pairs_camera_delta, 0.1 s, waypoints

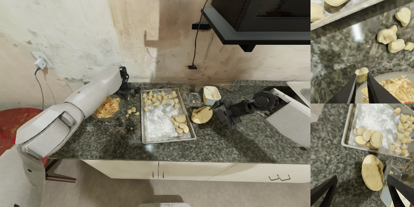R 293 71 609, -48 39 78, -28 -92 29, 89. L -194 -45 849, 2 63 77, -25 75 -61, 18. Base. Head 0 50. Camera 691, -1 -64 -77

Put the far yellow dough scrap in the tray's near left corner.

R: position x=+0 y=+0 z=+0 rotation rx=-0.1 ry=-0.2 rz=+0.0 | L: position x=+2 y=+0 z=-3 rotation rx=+0.3 ry=-0.3 rz=-0.3 grip=-2 | base forward=+0 left=+0 turn_left=+0.0 | head pan=+0.0 tilt=+0.1
